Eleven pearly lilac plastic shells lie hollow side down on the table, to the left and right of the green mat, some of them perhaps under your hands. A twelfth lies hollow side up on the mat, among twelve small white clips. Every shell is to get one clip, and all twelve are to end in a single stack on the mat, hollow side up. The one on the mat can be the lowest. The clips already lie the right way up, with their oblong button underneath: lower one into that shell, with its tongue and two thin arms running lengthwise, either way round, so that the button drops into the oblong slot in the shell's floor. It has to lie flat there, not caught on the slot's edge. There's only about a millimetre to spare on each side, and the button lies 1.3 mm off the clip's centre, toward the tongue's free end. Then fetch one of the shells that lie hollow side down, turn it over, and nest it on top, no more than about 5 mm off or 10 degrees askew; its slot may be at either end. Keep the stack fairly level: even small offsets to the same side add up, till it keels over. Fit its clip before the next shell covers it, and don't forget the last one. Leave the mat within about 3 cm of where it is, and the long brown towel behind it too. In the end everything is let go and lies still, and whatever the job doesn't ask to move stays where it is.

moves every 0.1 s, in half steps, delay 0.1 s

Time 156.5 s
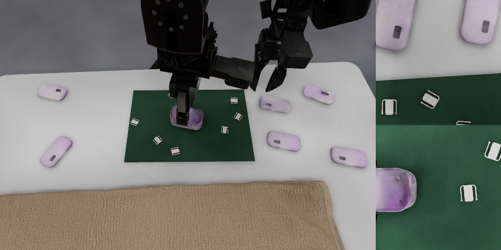C563 R500632326500600500476500403054e446522352 L553631346499599486400500508029e620540395

R500500500500500500505
hold
hold
hold
hold
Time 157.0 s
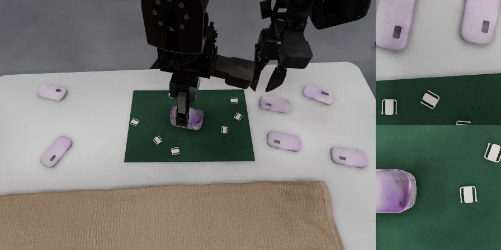C563 R500632326500600500477500403059e445522352 L553631346499599486400500508029e620541394

R498492498
R498482498
R494478497500508498500 L470498501
R488480497500516498500 L441494502
R486486497500516500500 L439494504
R476490495500522500500 L443510502
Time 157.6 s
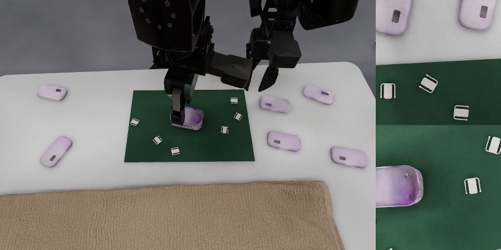C563 R497628325500600499467499406059e441521352 L543631345498599486400500508029e615544391

R464490494502530498500 L438524501
R461494490502526500500 L445524502
R455496489500528500500 L475512503
R443498490500536500500
R429500484500542500500 L504502498e501486492
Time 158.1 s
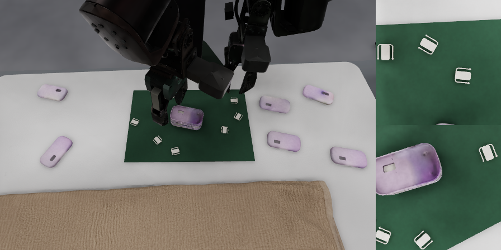C563 R486627323500600500445500417059e433522353 L535634346498599486400499509029e610548386

R431502485500542498500e440496514 L504500498e501482490
R431504485500542498500e442496516 L504498496
R425504484500540502500 L502498496
R429504486500540500500
R429508486500540500500
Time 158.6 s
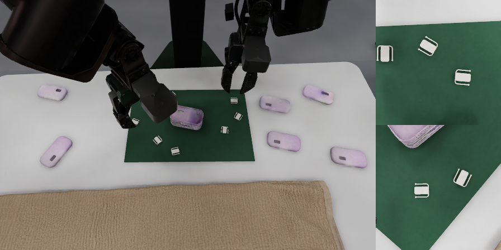C563 R469627319501600499418500443059e418523357 L535634346499599486400500508029e611546385

R427510488502540500500
R431510491502540500500
R427510486500542500500 Le501484490
R429510488500542500500 Le501484490
R429510488500542500500
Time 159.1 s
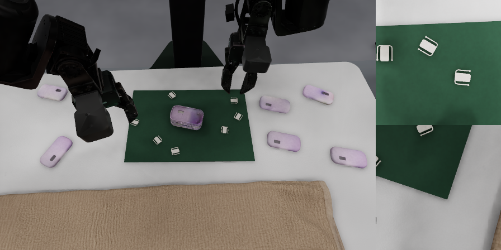C563 R452629316501600500403501476059e406524363 L535634346499599486400500509029e611545385

R431512489502540500500e463518528
R429512488502540500500e467520529
R433512487500542500500
R433512487500542500500
R433514487500542500500
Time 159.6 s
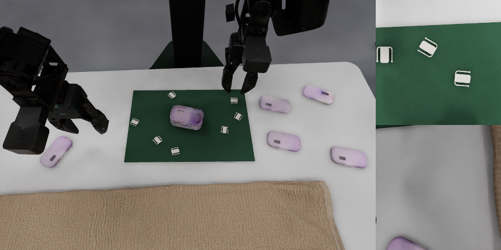C563 R435632313500600500401500512059e398527370 L535634346499599486400500508029e611544384

R435512487500538500500 Le499486490
R447510490500532500500 Le499484490
R459508492500526500500
R478506496500514500500
R480506496500512500500
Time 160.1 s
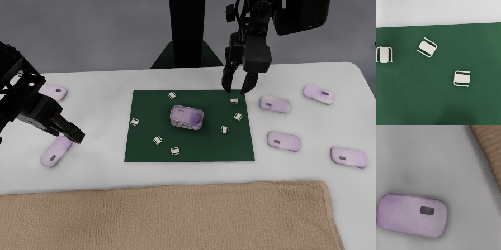C563 R422635310500600500407500537059e394528373 L535634345499599486400500508029e611543383

R483504494500512500500
R476506495500512500500
R482504496500510500500
R484504496500510500500
R488502495500510500500
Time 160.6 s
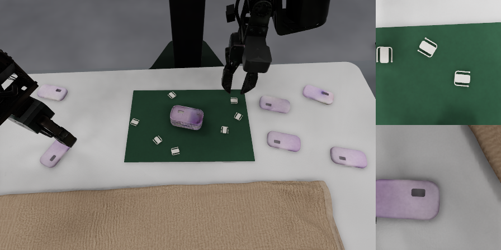C563 R418636310500600500411500545059e393529374 L536634346499599486400500508029e611542383

R486504497500510498500 Le499488492
R486504497498508498500e495510508 Le499486492
R490502497
hold
hold
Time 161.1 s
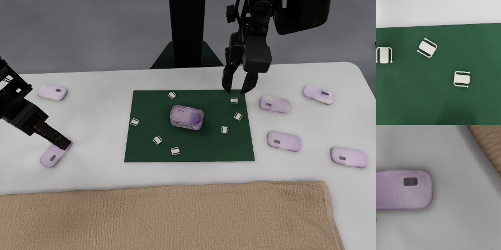C563 R416637309501600500413501550059e393530375 L536634345499599486400500508029e611541382

hold
hold
hold
hold
hold
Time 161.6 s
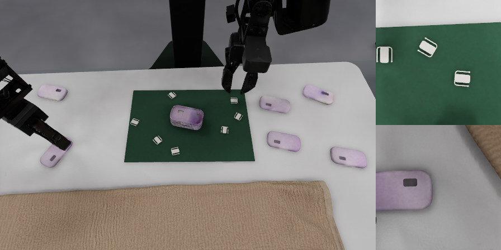C563 R416636309501600500413501550059e393530375 L535634346499599486400500508029e610541382

R500506500 L499508492502498500500
R498512500500498502500 L498514486
R498514500 L502514484500498500500
R498514500 L503512488
R498510502 L503510492
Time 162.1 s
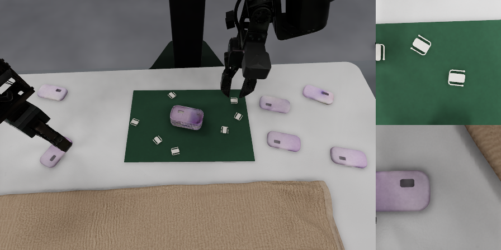C563 R415639308500600499413500549059e394531375 L535636343498599487400499507029e609541381

R500510504 L502512496
R500514502 L502516500
R500514502 L504516502
R500510502 L504514504
R500508502 L504510502
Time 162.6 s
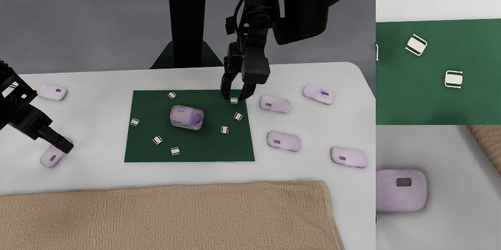C563 R415641308500600499413500549059e395532374 L535638342498599486400499507029e608542380

R500506502 L502508502
R500504504 L502506500
R500502502502498500480 L502504500500498498485
R500502502502498500480 L504504500500498498485
R500500500500500500484 L502504502500500500488
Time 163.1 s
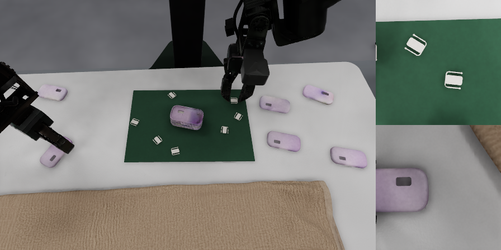C563 R416641308500600500412500548046e395533374 L535639342499599487400499507019e608542380

R498502502500500500493 L502502502500500500495
R498502504500500500493 L502502500500500500495
R498502504500500500493 L502502500500498500495
R498502504 L502502500500498500505
hold
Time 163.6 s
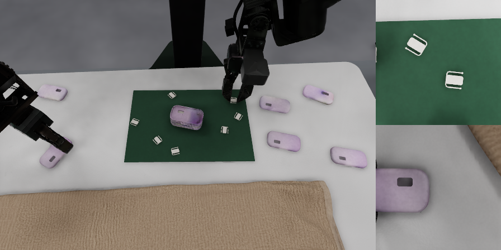C563 R415641308500600500413500549046e395532374 L535639342498599486400499507019e608542380

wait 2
R500474502 L494480499500502498500
R500446502 L484460496500506498500
R503454492 L458448483498508502500
R507478487 L440450476498508502500
R507494495 L444462478498508502500
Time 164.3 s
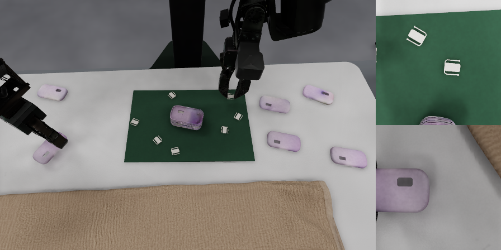C563 R414636309499600500413499548046e392530375 L527631341498599488401499512019e604541376

R507494495 L442470476498508500500
R507494495 L436476475498508500500
R505494494 L436478477498508502500
R505496494 L440486476498506500500
R504496496 L440490476498506500500e442486462
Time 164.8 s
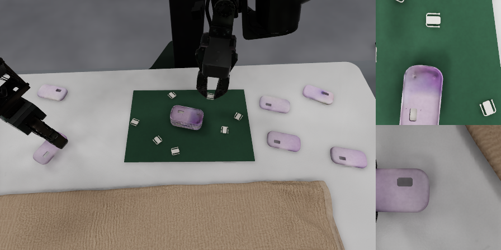C563 R415635309500600500413500548046e393530375 L514628337497599487401499517019e594541369

L440490479498506500500e446482464
L468492482
L473498487500504500500
L475502489
L471502489500504500500
